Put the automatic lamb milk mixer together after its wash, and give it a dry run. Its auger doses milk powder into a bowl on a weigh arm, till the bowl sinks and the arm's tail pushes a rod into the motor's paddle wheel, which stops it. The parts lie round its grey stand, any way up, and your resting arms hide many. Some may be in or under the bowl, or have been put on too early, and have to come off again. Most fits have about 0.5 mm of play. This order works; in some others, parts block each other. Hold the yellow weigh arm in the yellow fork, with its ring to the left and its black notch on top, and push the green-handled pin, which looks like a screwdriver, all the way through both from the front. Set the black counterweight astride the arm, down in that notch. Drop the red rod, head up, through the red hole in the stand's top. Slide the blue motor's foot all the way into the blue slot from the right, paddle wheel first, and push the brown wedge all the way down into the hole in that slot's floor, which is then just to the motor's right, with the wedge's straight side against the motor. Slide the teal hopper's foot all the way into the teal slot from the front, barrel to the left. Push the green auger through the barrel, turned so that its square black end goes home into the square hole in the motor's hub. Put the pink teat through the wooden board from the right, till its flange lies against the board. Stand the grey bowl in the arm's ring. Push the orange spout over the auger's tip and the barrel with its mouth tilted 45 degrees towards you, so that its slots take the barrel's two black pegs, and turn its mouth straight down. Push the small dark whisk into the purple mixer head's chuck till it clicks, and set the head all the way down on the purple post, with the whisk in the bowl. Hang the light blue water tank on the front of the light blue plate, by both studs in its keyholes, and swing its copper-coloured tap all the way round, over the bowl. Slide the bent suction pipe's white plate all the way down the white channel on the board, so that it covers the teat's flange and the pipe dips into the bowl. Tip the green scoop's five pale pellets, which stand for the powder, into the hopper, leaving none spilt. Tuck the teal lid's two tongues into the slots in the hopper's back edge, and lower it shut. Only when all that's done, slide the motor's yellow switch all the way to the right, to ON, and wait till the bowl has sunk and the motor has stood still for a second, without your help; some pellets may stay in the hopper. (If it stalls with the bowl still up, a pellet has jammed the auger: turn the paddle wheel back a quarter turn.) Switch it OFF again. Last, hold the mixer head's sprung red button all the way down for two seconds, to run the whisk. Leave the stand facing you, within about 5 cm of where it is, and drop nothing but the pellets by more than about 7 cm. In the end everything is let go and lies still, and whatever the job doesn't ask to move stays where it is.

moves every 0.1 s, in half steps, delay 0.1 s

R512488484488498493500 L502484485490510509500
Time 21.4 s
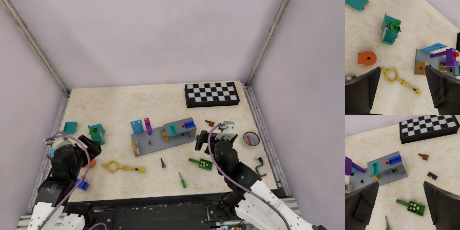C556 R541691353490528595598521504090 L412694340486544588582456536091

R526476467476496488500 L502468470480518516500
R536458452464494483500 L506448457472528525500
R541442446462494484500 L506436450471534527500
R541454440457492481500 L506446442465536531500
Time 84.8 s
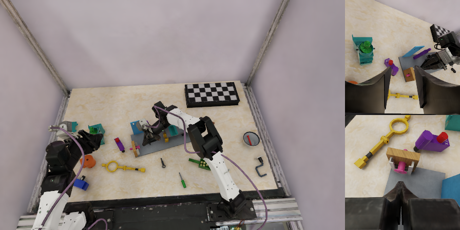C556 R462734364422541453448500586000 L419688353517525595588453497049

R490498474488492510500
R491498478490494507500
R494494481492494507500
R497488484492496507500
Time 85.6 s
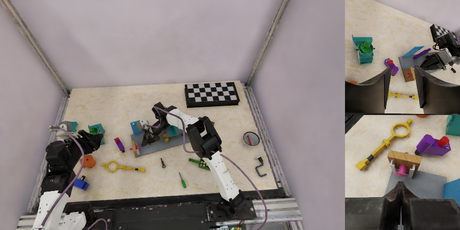C556 R461734363421537450447501585000 L419688353517525595588453497049

R501500489
R500502494
R500504494
R500504494
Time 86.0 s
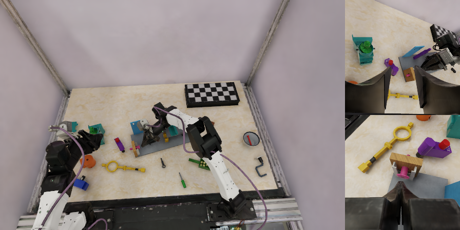C556 R461733362421535449446501584000 L419688353517525595588453497049

R501504496
R501504496
R501504496
R501504496
R501504498
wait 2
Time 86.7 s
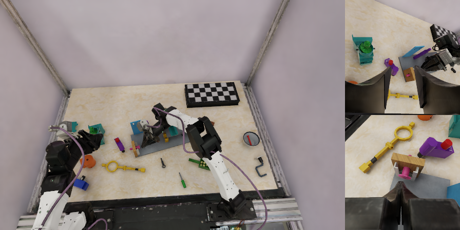C556 R461734361422535449446502584000 L419688353517525595588453497049

hold
R499500502
R498500501
R496498501
R494498500
R492496500503500497500
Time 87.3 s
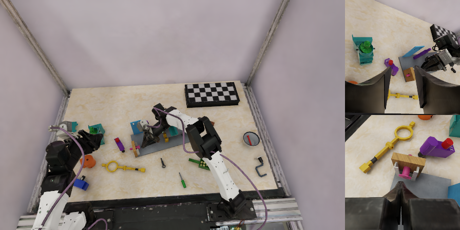C556 R461734361422535449446503584000 L419688353517525595588453497049

R489496499
R487496500
R486494502
R485494505506500498500
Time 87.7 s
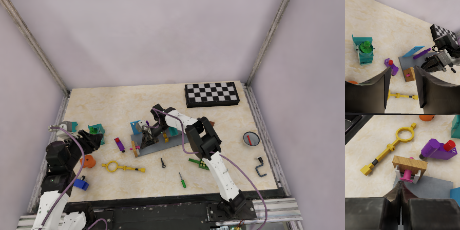C556 R460734359422535448446504584000 L419688353517525595588453497049

R483494507508500498500
R479494508508500500500
R476494509508502500500
R476494509509502502500
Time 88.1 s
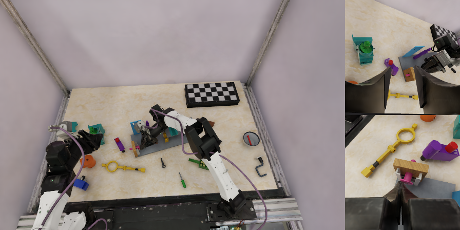C556 R459734358423535447446506584000 L419688353517525595588453497049

R471492507511500503500
R473494506509500502500
R478494509508502500500
R479494508509500502500
